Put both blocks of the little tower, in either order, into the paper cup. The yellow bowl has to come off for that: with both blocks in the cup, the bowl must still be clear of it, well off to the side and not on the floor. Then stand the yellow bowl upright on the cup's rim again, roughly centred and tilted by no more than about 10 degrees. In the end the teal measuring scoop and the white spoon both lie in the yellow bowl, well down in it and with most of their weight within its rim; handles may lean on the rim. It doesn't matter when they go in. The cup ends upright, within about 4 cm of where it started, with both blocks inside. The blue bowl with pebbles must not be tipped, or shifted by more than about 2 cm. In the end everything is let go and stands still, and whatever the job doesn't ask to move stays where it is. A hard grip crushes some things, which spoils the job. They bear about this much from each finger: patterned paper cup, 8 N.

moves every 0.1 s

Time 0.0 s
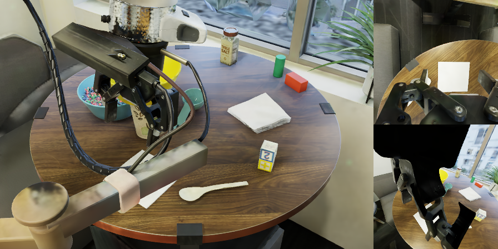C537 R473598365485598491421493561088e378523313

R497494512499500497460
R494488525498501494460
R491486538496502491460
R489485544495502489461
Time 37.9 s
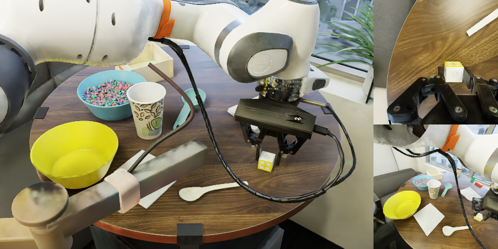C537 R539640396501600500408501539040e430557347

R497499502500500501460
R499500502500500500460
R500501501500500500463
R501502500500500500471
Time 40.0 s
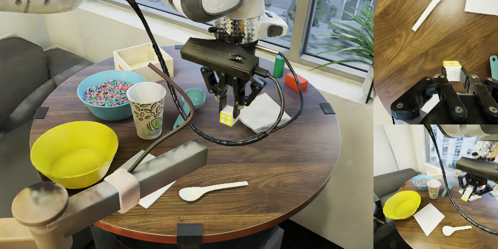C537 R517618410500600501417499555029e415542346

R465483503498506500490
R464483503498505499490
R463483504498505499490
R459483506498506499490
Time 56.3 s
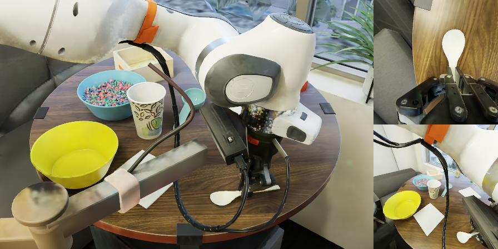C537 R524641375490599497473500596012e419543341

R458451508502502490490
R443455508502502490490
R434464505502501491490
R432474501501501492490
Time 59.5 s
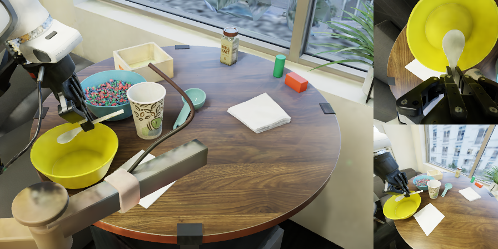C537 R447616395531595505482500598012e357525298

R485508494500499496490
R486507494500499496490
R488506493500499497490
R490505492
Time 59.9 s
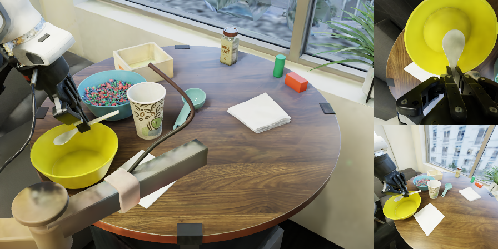C537 R445617396532594506482501598012e356526298

R493504492
R493504492
R494504492
R494504492
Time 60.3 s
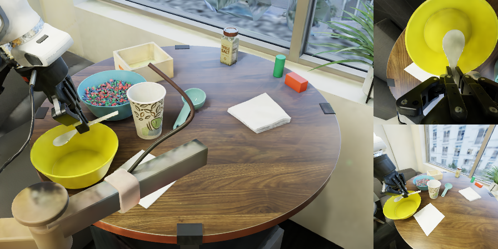C537 R445617395533594505481501598012e356526297

R494503493
R495501495
R498500497
hold
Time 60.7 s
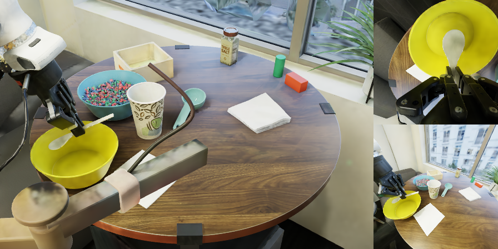C537 R443618393534594506481501598012e354527295

hold
R502501501
R501501501
R501501502
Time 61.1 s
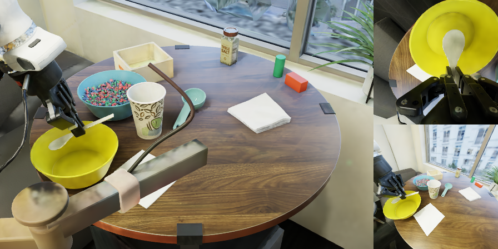C537 R443618393534594506481501598012e354527294

R501501502
R501501502
hold
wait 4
R501498501
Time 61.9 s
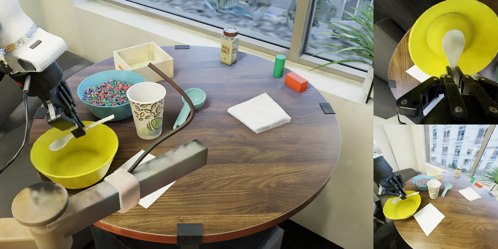C537 R443618393534594506481501598012e355527295

R501498501
hold
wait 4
R499510498
R498520497
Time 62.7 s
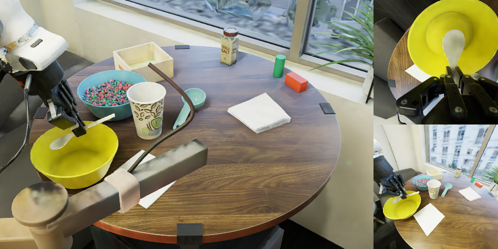C537 R443619394534594506481501598011e355526295

R498532497
R498540497
R499539496
R500535496
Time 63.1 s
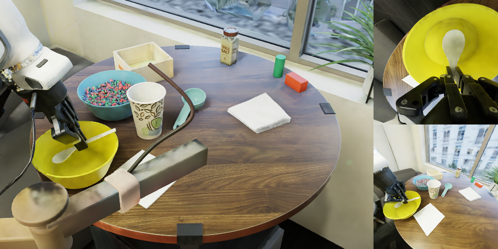C537 R443628394533594505479501598011e358525299

R500526496
R500519497
R500511497
R500506498
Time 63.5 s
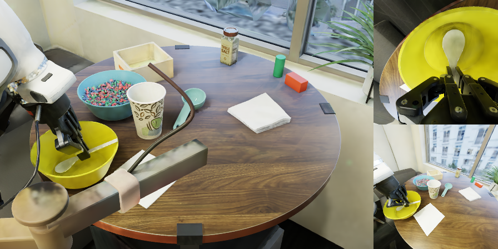C537 R443634394532594505479501598011e360524301

R499503497
R499502497
R499502497501502498514
R499502497501502498510
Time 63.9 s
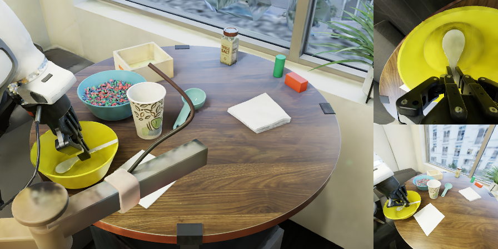C537 R443634394533594505480501598016e360524302

R499502497501501498510
R499501497
R499500497
R499498498
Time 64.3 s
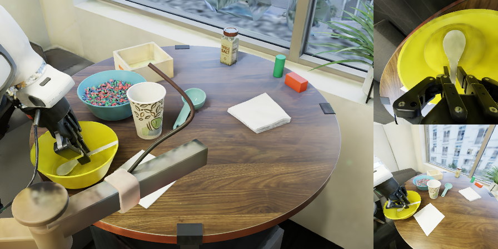C537 R443635393534594506481501598021e359524302

R499497499
R499497499
hold
hold
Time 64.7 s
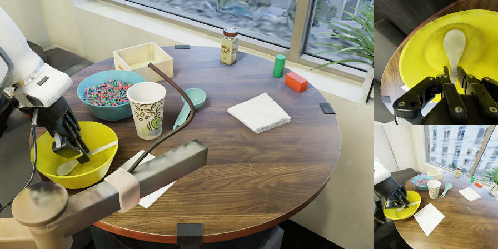C537 R443634393534594506481500598021e358525301

hold
R501488501499499501522
R501475501499498501522
R512463512496492503519
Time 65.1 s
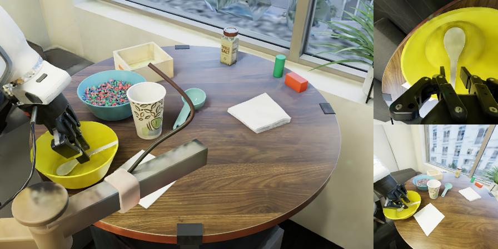C537 R444631393536593506480501598037e358525300

R521455522494486506511
R527460531494484508500
R531469535494484510500
R533480538494484510500
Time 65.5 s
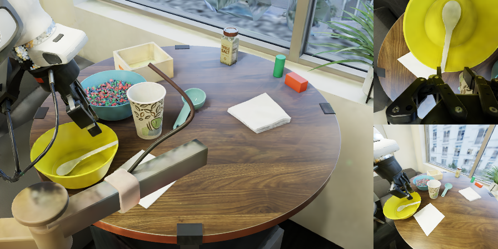C537 R451617399533594507467504594044e361524301

R524493530494488509500
R525495532495489509500
R526494534495489508500
R531490537495488508500
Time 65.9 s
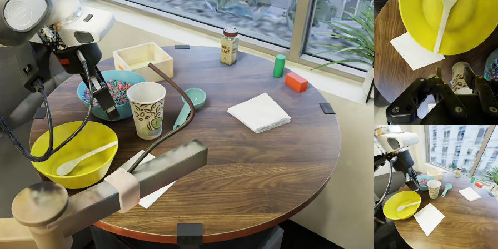C537 R458614406529595507457506590044e369523309

R524493530496491507500
R526493532496491508500
R528494534495490508500
R532491538495489508500
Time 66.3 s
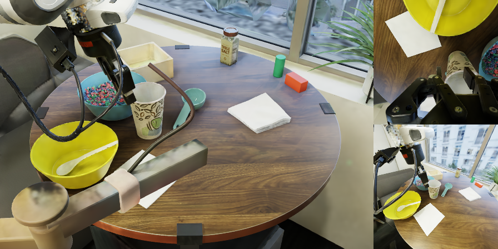C537 R466609413525597507449507586044e376523317

R526495531496492507500
R528497533496490507500
R530499535495488507500
R534497539495486508500
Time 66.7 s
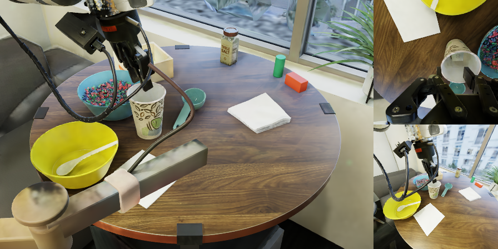C537 R474606420522597506442508581044e383524325

R527499533496490507500
R530504535495488508500
R532509537494485508500
R533510537494484508500
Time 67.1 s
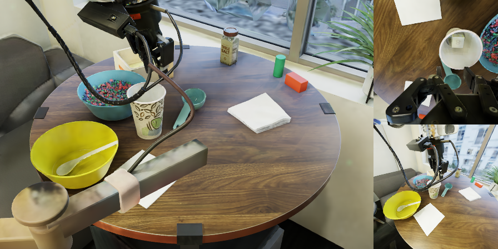C537 R481605428517598504432509573044e391528335

R535519538495482509500
R535527538495480510500
R530528533496482509500
R525534529496483509500
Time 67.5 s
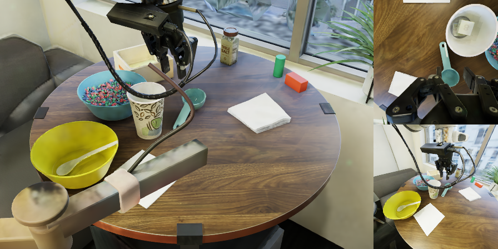C537 R490611435511599502421508561044e401535346

R518537524497484508500
R513536521498485508500
R509533518499487507500
R506525515499490506500
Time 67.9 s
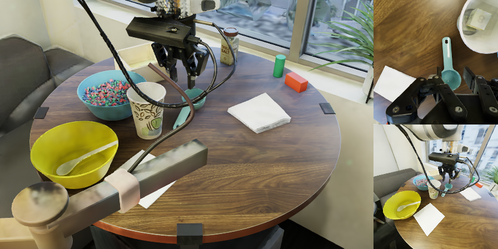C537 R494620439507600500414506550044e407541352

R503521513500492506500
R501519511500493506500
R500518509500494505500
R500517508500494505500
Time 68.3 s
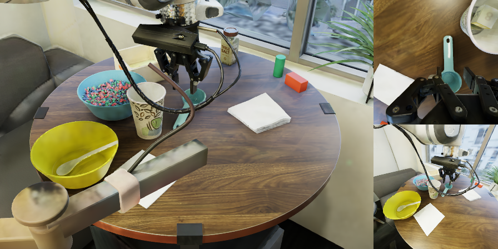C537 R495624440505600500412505546044e409543354

R499517508500494505500
R500517509500494505500
R500517509500495505500
R500516509500495504500
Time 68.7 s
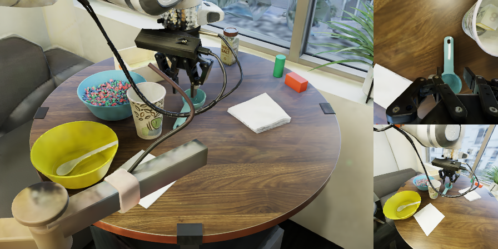C537 R495626440504600499410504543044e410544354

R500513508500496504500
R499510508501497504500
R500508508501497504500
R499508508501497504500
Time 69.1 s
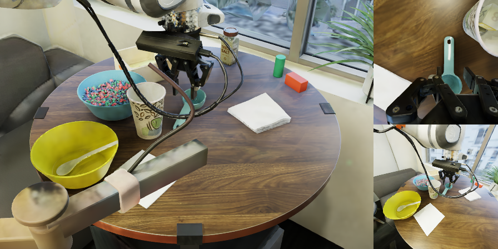C537 R495627441503600499409503542044e410545355

R499508507501497503500
R500508506500498503500
R500505504
R500502502
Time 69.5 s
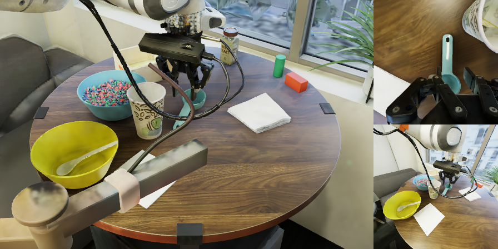C537 R495630442501600500409501541044e412546356

R501500501
hold
R499498499
hold
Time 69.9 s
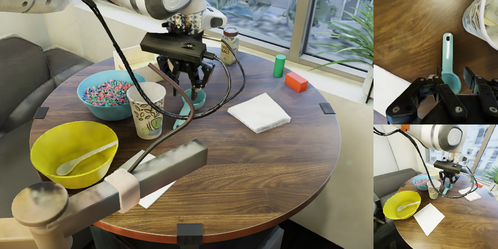C537 R495629442500600500409500540044e412547357

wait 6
R500512497
R500525495
R501534496
R503540498
R504535500
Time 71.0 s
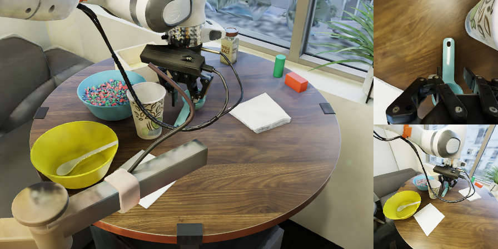C537 R494638441499600498409500541044e413548357

R505527501
R505516502502499498489
R505508502502499498489
R504504502502499498492
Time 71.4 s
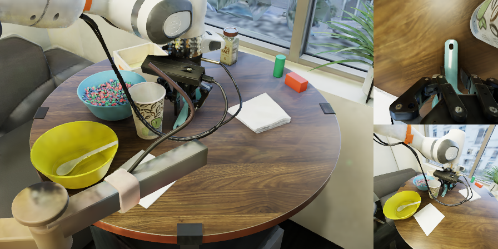C537 R494642441499600498409500540033e413549358

R504503502
R504503502
R504503501
R503503501
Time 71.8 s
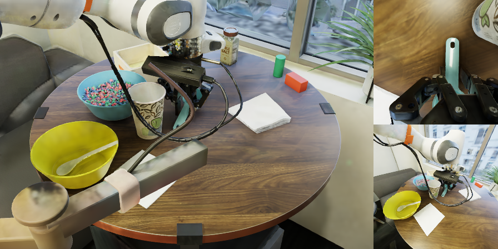C537 R495643441500600499408500540033e413549358

R502502500
hold
hold
R500499499500500500467
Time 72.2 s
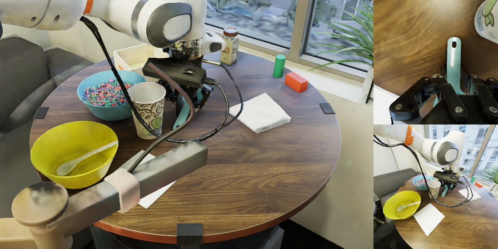C537 R495643441501600500408501540031e413549358

R500499499500500500467
R499499499500500500470
R499499499500500500476
R499499499500500500476
R499499499500500500476
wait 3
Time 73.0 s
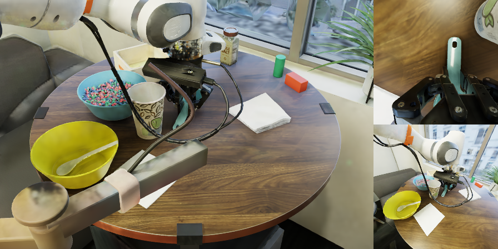C537 R495643441501600500408501540024e413549358

hold
R500485500
R500472500499500501490
R499451498497500502490
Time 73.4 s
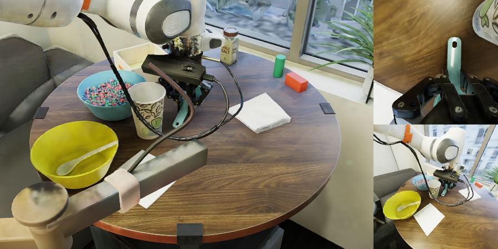C537 R495639441501600500408501540024e413548357

R498435496494500503490
R496426493492501503490
R496424490491501503490
R492429481489501503490
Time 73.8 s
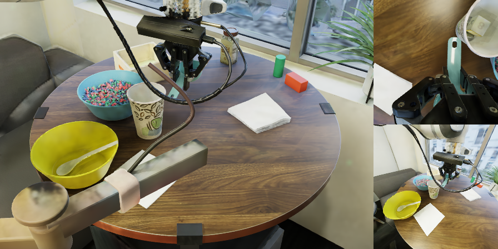C537 R492618438496600495408498539024e411545355

R489435473487501503490
R486455466487501502490
R485472462488501501490
R482485458489501501490
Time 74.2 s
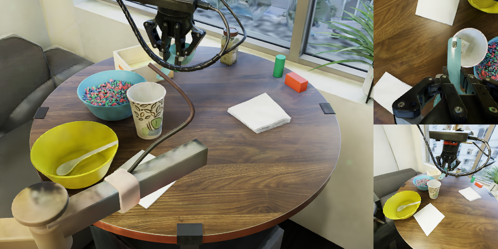C537 R487603430492599487408498540023e409543353

R478497455490501501490
R474503452491500501490
R470507450491500501490
R478505461493500499490
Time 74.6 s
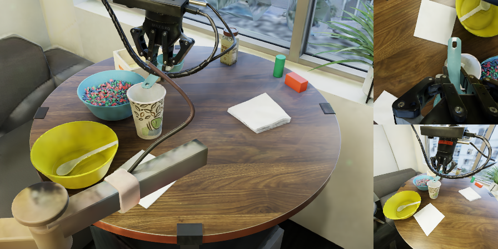C537 R480603419488597481408497540023e404537347

R476506464494500499490
R474507465494500498490
R470509463493500498490
R478506471494500497490
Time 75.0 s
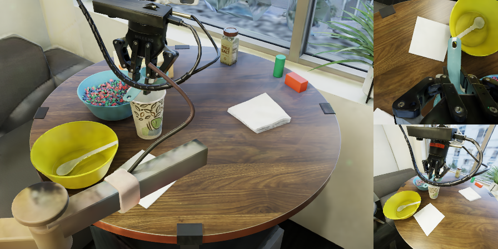C537 R471606410486596476408496539023e398531341

R475505473495501497490
R472505473494501497490
R467507471494502497490
R475505478495502497490
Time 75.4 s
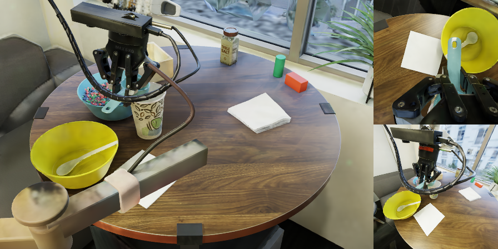C537 R462608402484595473408496539023e392528335

R473505480495502496490
R470505480495502496490
R465506479494502496490
R474504484495501496490
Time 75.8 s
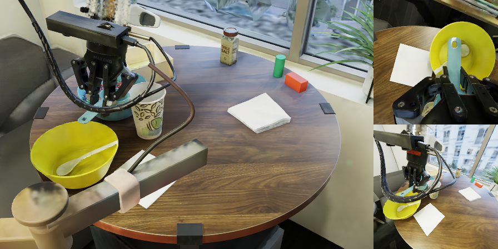C537 R451610397482594470408495539023e386525329

R474505484495501496490
R476506485495501496490
R477508486494502496490
R480507488495502496490
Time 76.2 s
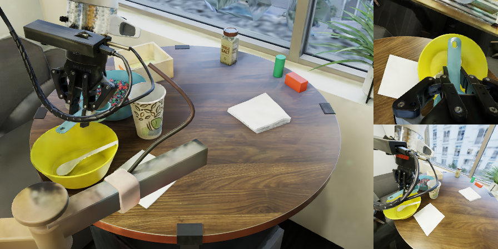C537 R442613393481592466408495539023e382524325

R484505490495502495490
R490505493496502495490
R495505496497501495490
R498505497497501495490
